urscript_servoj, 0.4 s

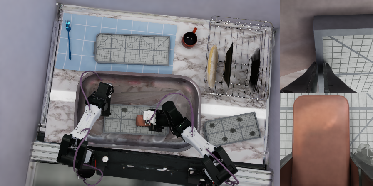R joints 42 98 47 2 -40 -37, 215 24 47, -8 82 -56, 100 8 -1, 52. L joints -13 91 52 -46 2 -16, 229 246 27, 6 -3 -100, 7 -100 3, 7. Camera 148 55 1505, 14 2 -99, 13 -99 0
servoj([0.7390, 1.7090, 0.8275, 0.0328, -0.7064, -0.6436]) # right
rq_move(99) # right
servoj([-0.2205, 1.5953, 0.9064, -0.8074, 0.0297, -0.2718]) # left
rq_move(235) # left

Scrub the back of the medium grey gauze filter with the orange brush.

servoj([0.8121, 1.9318, 1.1300, -0.0526, -0.6467, -0.5887]) # right
rq_move(221) # right
servoj([-0.2151, 1.6110, 0.8806, -0.7580, 0.0103, -0.2723]) # left
rq_move(255) # left
